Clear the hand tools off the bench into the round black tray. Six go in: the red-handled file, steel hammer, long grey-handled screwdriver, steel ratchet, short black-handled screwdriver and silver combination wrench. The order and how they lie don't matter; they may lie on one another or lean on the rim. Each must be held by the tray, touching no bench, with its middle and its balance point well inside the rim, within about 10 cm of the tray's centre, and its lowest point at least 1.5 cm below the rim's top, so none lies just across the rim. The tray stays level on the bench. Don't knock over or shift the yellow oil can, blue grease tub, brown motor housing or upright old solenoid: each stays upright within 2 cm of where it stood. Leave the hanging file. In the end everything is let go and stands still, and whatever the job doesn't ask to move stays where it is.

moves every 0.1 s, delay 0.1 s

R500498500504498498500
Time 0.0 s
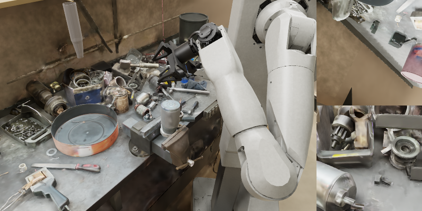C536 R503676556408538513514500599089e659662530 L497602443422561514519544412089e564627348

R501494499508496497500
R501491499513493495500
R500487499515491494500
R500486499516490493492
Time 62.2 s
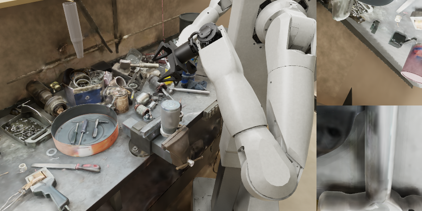C536 R531695576499600501477501403047e607594637 L497602443422561514519544412089e564627348

R515518494499501499500
R513522494
R507520497
R502516499
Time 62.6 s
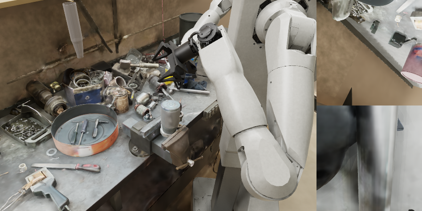C536 R536703574500600500476500403047e608596637 L497602443422561514519544412089e564627348

R499511500
R499510500
R500506500500500500460
R501503500500500500460
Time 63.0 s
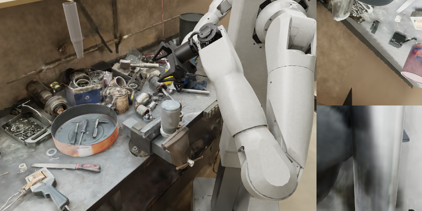C536 R535707574500600500476500403032e607598636 L497602443422561514519544412089e564627348

R500500500500500500468
R500499501501500500476
R500499501501500500476
R500500501500500500476
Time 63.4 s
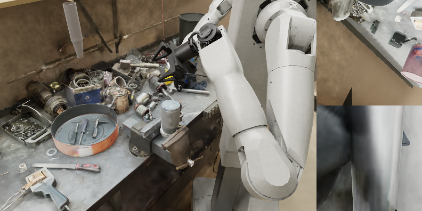C536 R535707574500600500476500403024e607598636 L497602443422561514519544412089e564627348

R500493501
R500486501
R500476500
R497465500
R492457500
R490456501
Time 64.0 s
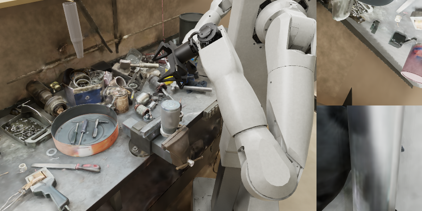C536 R538698573501600500475500403024e609594637 L497602443422561514519544412089e564627348

R491457500
R492458498
R490457496
R489457496
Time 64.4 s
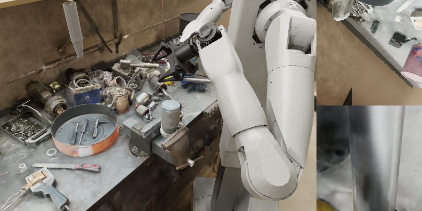C536 R537684573502600500475500403024e611588639 L497602443422561514519544412089e564627348

R488459495
R488461495
R491474496
R493487498
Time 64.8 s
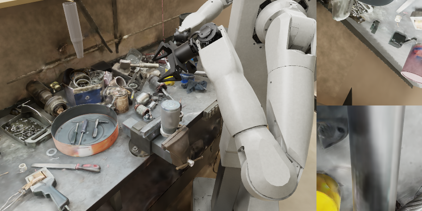C536 R534671571500600500475500403024e612585640 L497602443422561514519544412089e564627348

R497494500
R498495499
R497495499
R497495499
R497495499
R497496500
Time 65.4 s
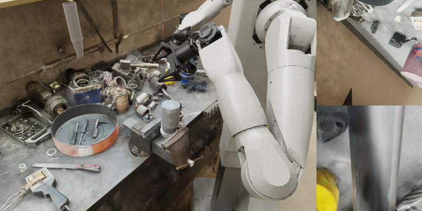C536 R533671571500600500476500403024e612585640 L497602443422561514519544412089e564627348

R498498500
hold
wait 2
R493499495500502500490
R486498490500505501490
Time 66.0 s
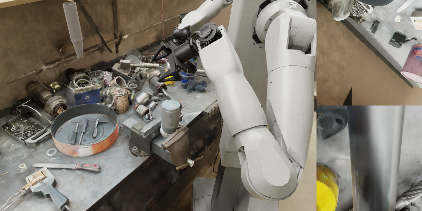C536 R533670571501600500475500403024e610586639 L497602443422561514519544412089e564627348

R474497483500507502490
R469496476499508502490
R467496475499509502490
R467496475499509503490
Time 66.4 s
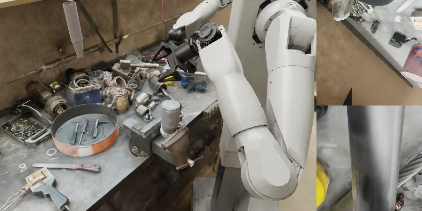C536 R522669565499600500464500407024e601591637 L497602443422561514519544412089e564627348

R467496477500509503490
R468496477499509502490
R467496476499509502490
R467496476499509502490
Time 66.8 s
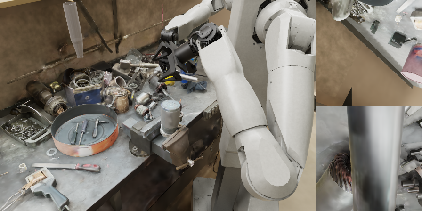C536 R510668557496600500452499413024e588598633 L497602443422561514519544412089e564627348

R467497476499509502490
R467496475499509502490
R467496476499509502490
R467496475498509502490
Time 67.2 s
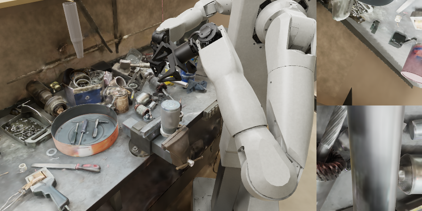C536 R498667550495600501440497420024e576604627 L497602443422561514519544412089e564627348

R467496475499509502490
R467497475499509502490
R466497474499509503490
R466496475499509503490
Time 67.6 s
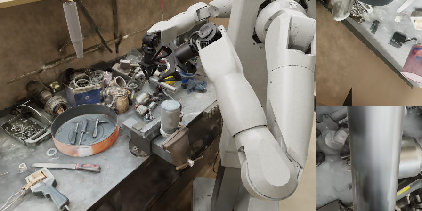C536 R486667541493600500430495428024e565609619 L497602443422561514519544412089e564627348

R466496476499509503490
R466496476498509503490
R466496476499509503490e471499477
R466496475499510503490e470497476
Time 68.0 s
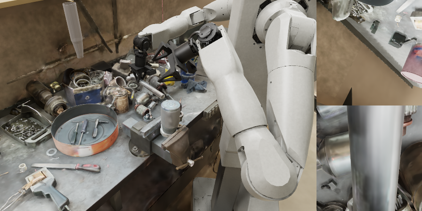C536 R474668534491600501422493438024e555612610 L497602443422561514519544412089e564627348

R464493474498509503490
R463493473498509503490
R465495474498509503490
R466496474498509503490
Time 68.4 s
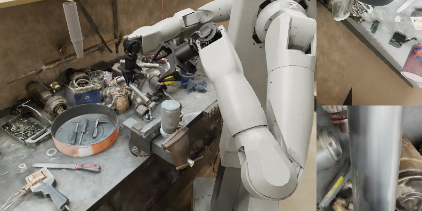C536 R461667526489599500414491449024e545612601 L497602443422561514519544412089e564627348

R466495474498509503490
R464494474498510504490e475494472
R464493473498509504490e475492471
R464491474499509503490
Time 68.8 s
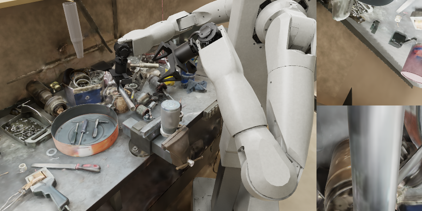C536 R449668518487599500409488461024e537613590 L497602443422561514519544412089e564627348

R464492474498509503490
R465494473498509504490
R466494473498509504490
R467494473498509503490
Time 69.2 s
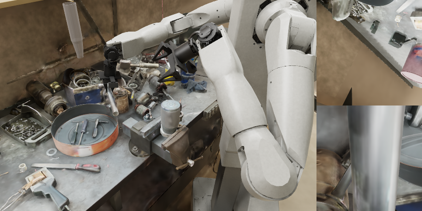C536 R437668510485599500404486474024e529612578 L497602443422561514519544412089e564627348

R465493473498509503490
R464492473498509504490
R465497473498509504490
R467502473498509503490
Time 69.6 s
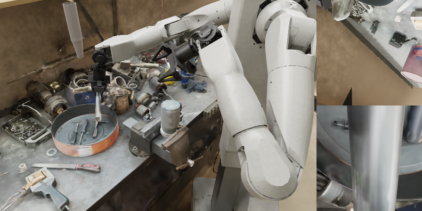C536 R424669503483598500402483487024e523612564 L497602443422561514519544412089e564627348

R473512476498508503490
R477518478498506502490
R485527483499504501490
R491533488500503501490
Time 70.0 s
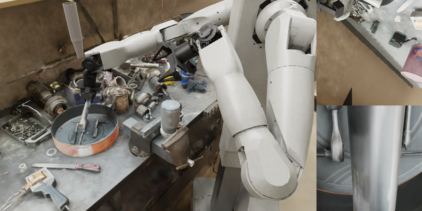C536 R414676497480598500402480498024e520613550 L497602443422561514519544412089e564627348

R497535490
R499534493
R499520494
R498515495
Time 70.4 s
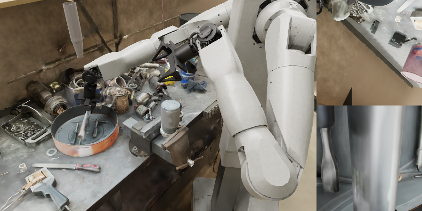C536 R414690496481598501402481499024e521617541 L497602443422561514519544412089e564627348

R496513494
R496514494
R500513494
R499506493
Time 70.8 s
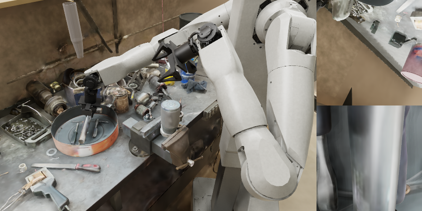C536 R414696497481598501402481499024e522618538 L497602443422561514519544412089e564627348

R498504494
R496502494
R497504495
R498505494
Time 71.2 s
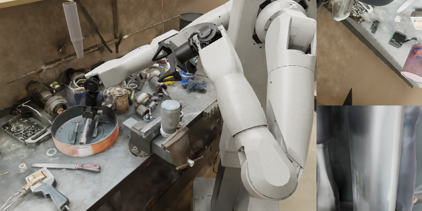C536 R414699496481598501402481499024e522619536 L497602443422561514519544412089e564627348

R498505494
R498505494
R498502494
R497499494
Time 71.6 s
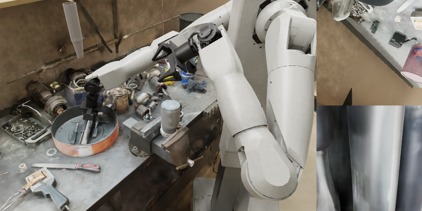C536 R414702496481598501402481499024e522620534 L497602443422561514519544412089e564627348

R497497495
R497496495
R497495495
R496496495
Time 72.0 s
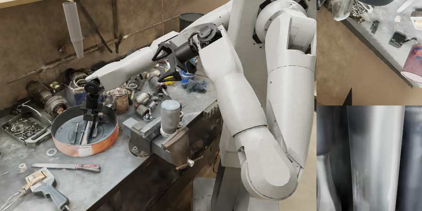C536 R414702496481598500402481499024e522620533 L497602443422561514519544412089e564627348

R497497497
R498497498
R498497499
R498497500
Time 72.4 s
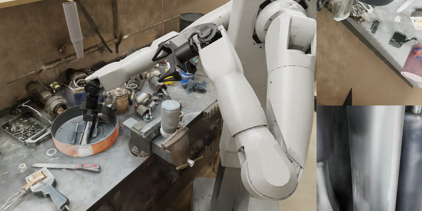C536 R414701495480598500402480499024e522620533 L497602443422561514519544412089e564627348

hold
hold
hold
hold
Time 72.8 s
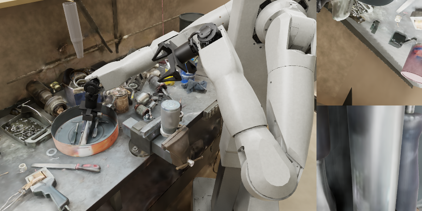C536 R413701495480598500402480499024e522619533 L497602443422561514519544412089e564627348

R500501500500500500514
R500501500500500500514
R501501500500500500513
R505505501
R507510503
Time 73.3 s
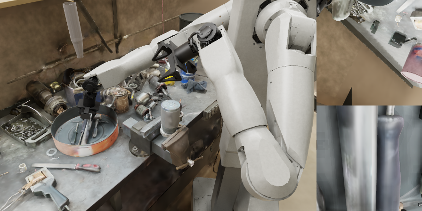C536 R411697493477597499403477498037e522618533 L497602443422561514519544412089e564627348

R507511503
R506508503
R505495501
R504484501
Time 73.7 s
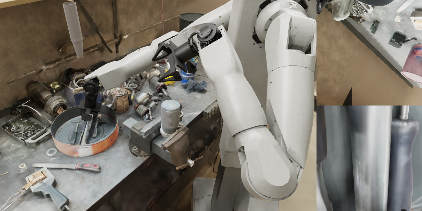C536 R414699493479598499402479498037e522619534 L497602443422561514519544412089e564626347

R502473504 Le498480486
R501466506 Le497473483
R498461506 L499498497
R496459505 L499498499
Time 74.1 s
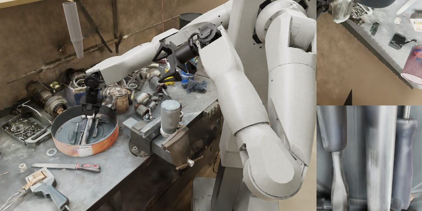C536 R416688493480598499402480498037e522618543 L496602443422561514519544412089e564621344

R503462503501497502500 L501501502e498480488
R510465503501494502500 Le498473484
R521476504502490503500 L493505495498500499500
R526485507504488504500 L487509496498501498500
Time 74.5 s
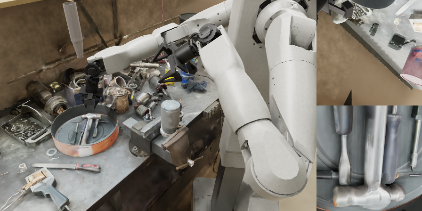C536 R420674492477597498403477489037e522615554 L496602443422561514518544412089e563616341

R532494508504487503500 L481520495497502495495e500483491
R534499505504487502500 L478525495496502494495e500482490
R534501504504486502500 L476525490495502494491
R534501503503485503500 L474522492496502495493
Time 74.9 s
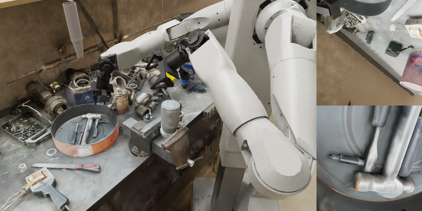C536 R433673493474597499408475470037e526616567 L487610442426566513517537409081e563613340

R534500503503486503500 L476526492497502494490
R533501505504486503500 L476527493497502493494
R533501504504486503500 L476525493497502494491
R534500503504486503500e513503522 L475523494497503494494
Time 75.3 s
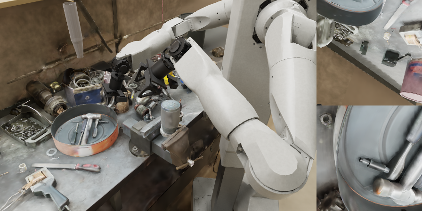C536 R447673492471596498417474451037e531616578 L477620438432573511517530406069e561614341

R534500502504486503500e513503521 L476524494497503494490
R535502502504486502500 L475524493497502494494
R535502503505486503500 L475524494498502494491
R533499503505486503500 L475524494498502494494
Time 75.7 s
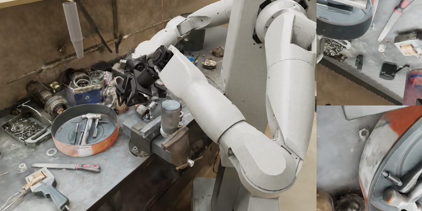C536 R461674492467594498430474433037e535616585 L467630436439579510514523404056e558617344

R533499503505486503500 L475524493498503494490
R531497503505487504500 L475524494498503494493
R531497502505487504500 L475524493498502494490
R532498502505486503500 L475523494498502494494
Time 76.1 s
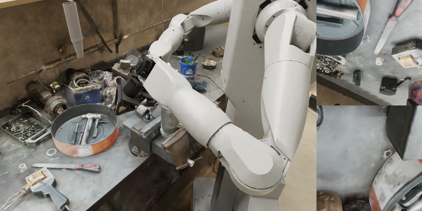C536 R475674492464593498445477419037e539615592 L457640434446584508511517402043e554621348

R532499502505486503500 L475523493498503495500
R532499503506486504500e513506511 L475523493498503495500
R532499502506486504500e514510510 L475523491497502494500
R536503500505487502500 L475523492498502494500
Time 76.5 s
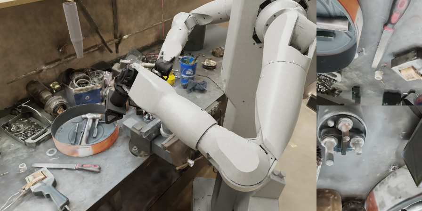C536 R487673492458591498464481408037e542615596 L448650431454589507507511401040e549623353

R538506501506487501500 L474522493499503495500e482493506
R534502501505487503500 L474523492498503495500e481489505
R531502501505487504500e517515507 L473520489497502495500
R532504502506487503500e521521506 L470517487497501496500
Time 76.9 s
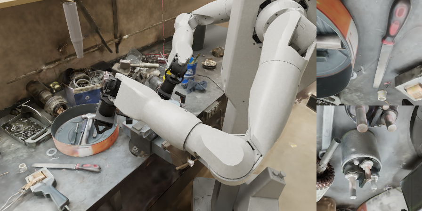C536 R502675491456590497483489402037e547618599 L438660429462592505501506400040e542623358

R536514500506487502500 L473520492498502495500
R538523501506488500500 L476524493499503494500e477484507
R528524500505490501500e524523502 L475523492499502494500e476479505
R517522500503493502500e529529501 L472519485497502495500e476479506
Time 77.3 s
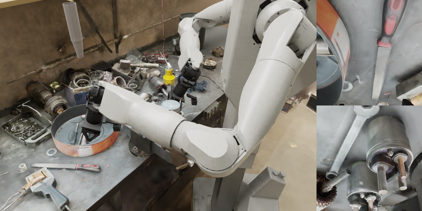C536 R514681491454589497500497400037e554624600 L431671430472596505494504400040e535622364

R515520501502495501500e528527500 L474504483
R517526502502497498500 L479501488499499499500
R509522501501498499500 L485508493500501498500e484479500
R501516500e519516498 L488514491499501497500e484475499
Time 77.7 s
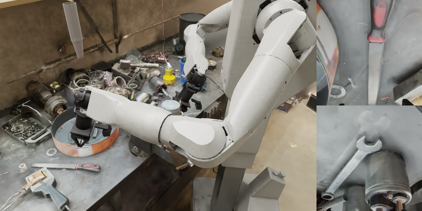C536 R519690491454589497504499400037e562632599 L422675427475597504493502400040e528617367

R502513500501499501500e522519498 L486504488
R507512500 L486496487
R510513500 L489496489500498500500e491480496
R501508500 L495504492e490477496
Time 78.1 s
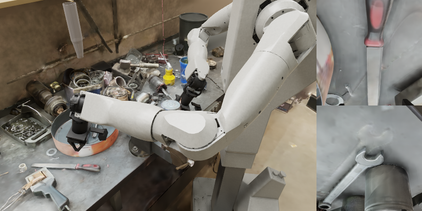C536 R520694491454589497505500400037e567637598 L419677426477597503491501400040e524612368

R498506500e514510499 L492503491500499499500
R499506500e516512499 L487496488
R505510499 L489498488500498501500
R506512500 L494505491500499499500e492481498
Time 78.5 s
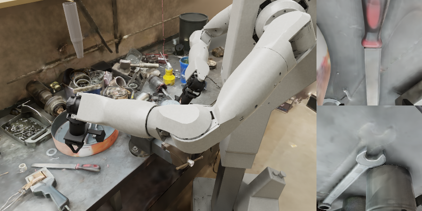C536 R519696491453588497505500400037e570639598 L416678425478597503490500400040e520608369

R501505500 L497504492e493482497
L495498491
L492490492502497503500
L495495492501497502500
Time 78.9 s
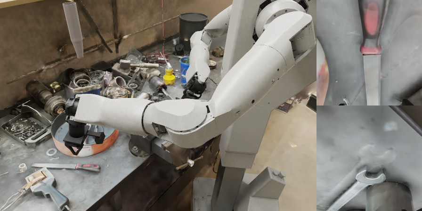C536 R519697491453588498505500400037e571640598 L416680426480598502489500401040e518605370

L499500491
L500502491
L500501493
L500500494
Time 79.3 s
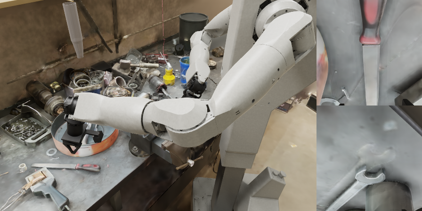C536 R519697491453588497505500400037e571640598 L415679424479598502490500400040e518604370

L500500498
hold
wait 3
R496507501
R493513502
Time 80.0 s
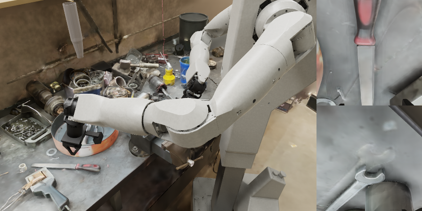C536 R519698491453588497506499400037e571640597 L415680423479598502491500400040e519604369

R492517503
R493518502e509508496 Le495484497
R495515500e510509496 Le494481497
R501513499 L496493498
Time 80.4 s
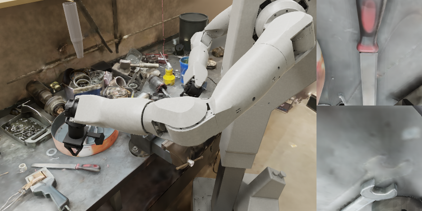C536 R515704493452588498505500400037e572641597 L418683424481598501490499401040e518602369

R503509498 L493489498
R504508497
R504508497 L504506499e495485498
R505509497 L505508499e495485498
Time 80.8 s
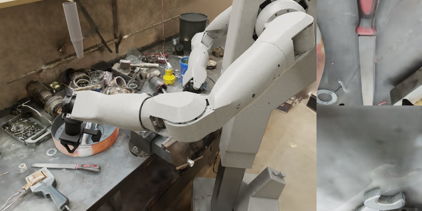C536 R514706493452588498505500400037e573642597 L416681424479598502491500400040e517599369

R505507496500500499462e508507496 L497496500
R506506496500500499462e508507496 L492489502
R500500500500500500478 L500500500
R500500500 L500500500500500500500
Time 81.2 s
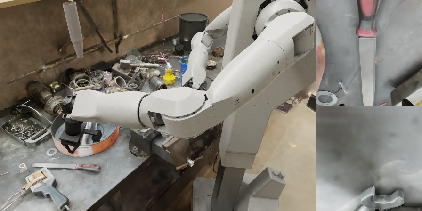C536 R511705495450587498505501400000e573641597 L414677424477597502491500400040e516596368

R505499497 L501502499
R506499496
R505500497 L503503500
R503501499 L503504500
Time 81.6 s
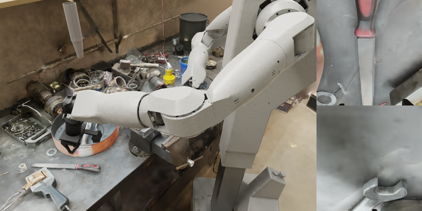C536 R512704494450587498505500400000e573641597 L414678424478598502491500400040e516596368

R503501499 L501502499
R503501499
R503501499
R503501499
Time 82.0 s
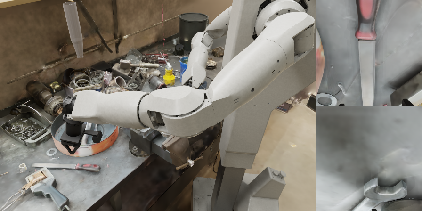C536 R512705495450587498505501400000e573641597 L414678424478598502491500400040e516596368

R502501499
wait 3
R504495498500497498500
R508489497500493496500
R509483498499489494536
R509481500498487493536
